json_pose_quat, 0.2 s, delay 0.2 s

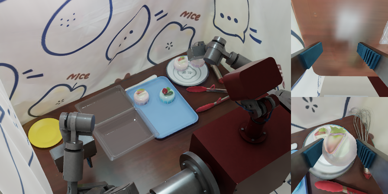R 600 -329 102, 55 -18 -82, -33 -94 -1, 59. L 369 381 89, -1 -1 -100, 1 -100 1, 74. Camera -305 516 1274, 54 -34 -77, -53 -85 0
{"right": {"position": [0.600, -0.329, 0.102], "rotation": [0.047, 0.940, -0.160, 0.298], "gripper": 0.059}, "left": {"position": [0.369, 0.381, 0.089], "rotation": [0.006, 1.000, 0.006, -0.004], "gripper": 0.074}}

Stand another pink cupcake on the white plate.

{"right": {"position": [0.600, -0.327, 0.076], "rotation": [0.047, 0.940, -0.160, 0.297], "gripper": 0.055}}
